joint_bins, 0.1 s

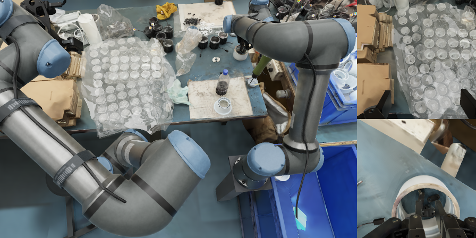R joints -89 -128 -82 -60 90 58, 699 -428 48, 0 0 -100, -85 -53 0, 20. L joints -44 -53 -110 -85 70 41, 373 363 430, 49 0 -87, 0 -100 0, 88. Camera -194 24 961, 46 -3 -89, -9 -100 -1

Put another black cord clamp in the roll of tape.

128 127 127 130 128 128 54 128 128 128 128 128 128 255
